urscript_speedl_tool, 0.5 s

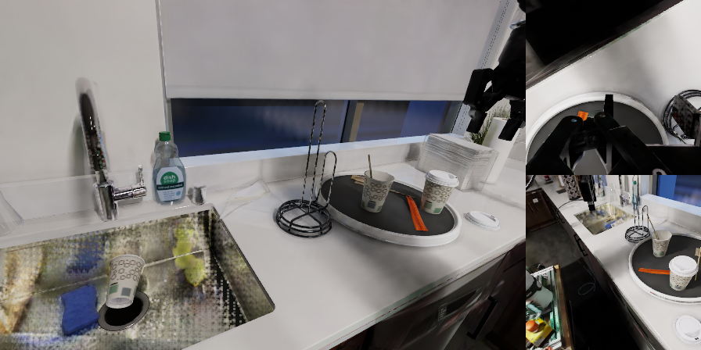R 416 83 452, -14 99 -5, -99 -13 4, 56. Camera 421, 3 40 92, 100 -7 0

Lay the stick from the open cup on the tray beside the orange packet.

speedl(in_tool([-0.216, 0.068, 0.090, -0.06, 0.31, 0.77]), a=5)
rq_move(122)
